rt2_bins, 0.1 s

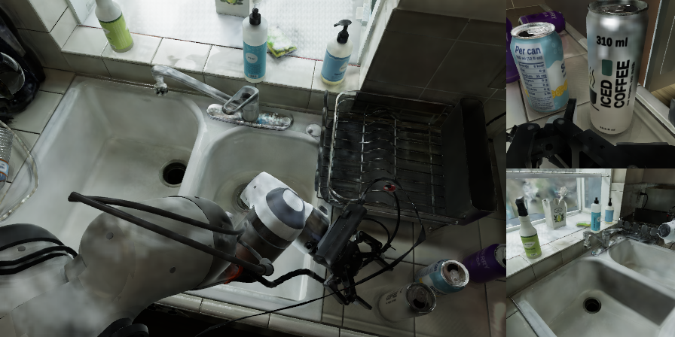R 368 -481 78, -32 -90 -30, -94 35 -5, 88. Camera 184 -258 828, 45 13 -88, 27 -96 0

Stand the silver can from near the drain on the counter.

0 130 139 125 137 122 122 1
